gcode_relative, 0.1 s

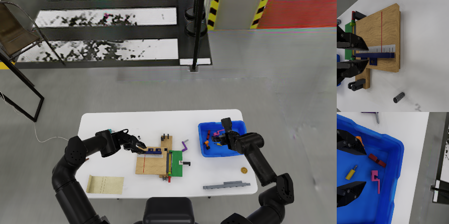R 566 -319 102, 47 15 -87, 27 -96 -2, 61. L 478 157 102, -1 -50 -87, 100 -2 0, 22. Camera 55 -30 1339, 49 2 -87, 1 -100 -2

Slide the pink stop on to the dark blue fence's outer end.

T1 G91 G1 X1.9 Y-4.0 Z-5.2 A-0.3 B0.1 C-0.4 S61.8
T2 G91 G1 X0.0 Y0.0 Z0.0 A0.0 B0.0 C0.0 S22.1
